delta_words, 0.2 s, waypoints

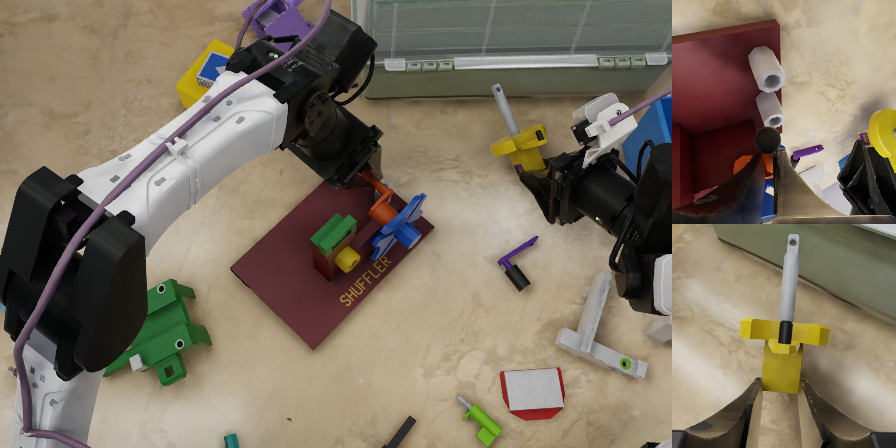R 236 793 393, -54 34 77, 83 4 56, 29. L 26 765 371, 26 95 17, 66 -30 69, 10. Camera 849, -1 93 38, 100 1 0

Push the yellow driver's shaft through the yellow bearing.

R left 22 up 23 near 33 tipnear 9 ccw 3 tipleft 1 close 29 L right 1 tipaway 0 close 10
